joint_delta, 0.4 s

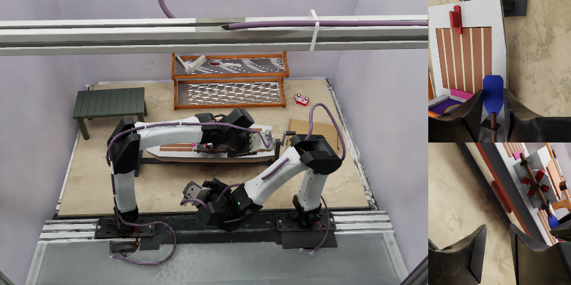R joints 107 91 48 -12 76 2, 75 13 146, 89 42 -20, 41 -50 76, 32. L joints -70 98 85 -37 -9 32, 191 -95 182, 35 -55 -76, -90 3 -44, 25. Camera -638 29 1172, 66 -2 -75, -4 -100 0

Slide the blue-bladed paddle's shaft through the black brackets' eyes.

R500500500500500500499 L506494488487501504475
